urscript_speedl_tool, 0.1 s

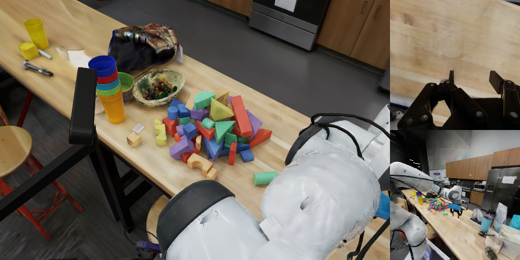R 388 747 393, -4 99 -10, -91 0 42, 64. Camera 875, 0 73 68, 100 -1 0

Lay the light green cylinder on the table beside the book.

speedl(in_tool([-0.047, 0.133, -0.007, -0.24, -0.07, 0.60]), a=5)
rq_move(88)
